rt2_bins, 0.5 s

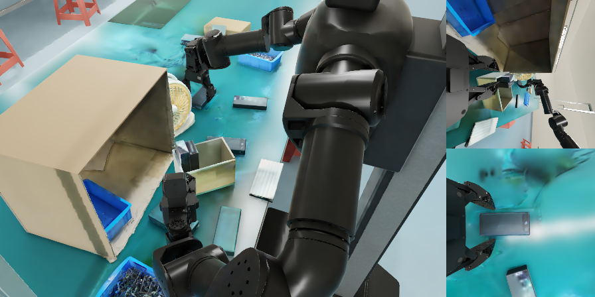R 553 -372 17, 3 -7 -100, -100 6 -3, 83. L 351 171 173, 47 -85 -24, -88 -48 0, 30. Camera 7 705 872, 27 -67 -69, -93 -38 0

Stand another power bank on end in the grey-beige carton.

0 129 128 126 129 128 127 122 128 128 128 128 128 128 173
